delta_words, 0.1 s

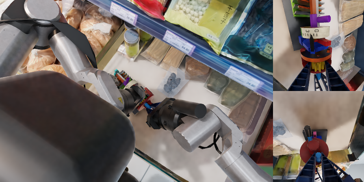R 48 753 197, -37 84 38, -72 -1 -69, 11. L 15 752 227, 36 86 35, 62 -50 60, 30. Camera 886, 0 94 33, 100 0 0

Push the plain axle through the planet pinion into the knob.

R left 3 away 3 close 11 L right 0 tipaway 0 close 1
